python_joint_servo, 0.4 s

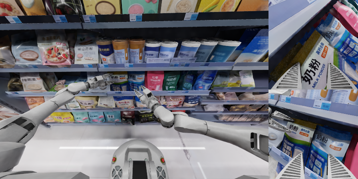R joints -29 -59 -68 -132 34 -8 -43, 553 0 185, 89 42 -14, 45 -86 26, 60. L joints 30 59 29 -75 -18 -27 -27, 699 248 204, 75 -63 -21, -58 -47 -67, 68. Base. Camera 56 23 618, 75 2 -66, 1 -100 -2
right.servo_j([-0.498, -1.029, -1.189, -2.300, 0.601, -0.148, -0.749])
right.gripper.move(0.060)
left.servo_j([0.524, 1.032, 0.513, -1.313, -0.319, -0.472, -0.475])
left.gripper.move(0.068)
base.move(0.000, 0.000, 0.000)

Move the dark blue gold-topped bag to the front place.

right.gripper.move(0.061)
left.servo_j([0.578, 1.073, 0.495, -1.349, -0.338, -0.485, -0.455])
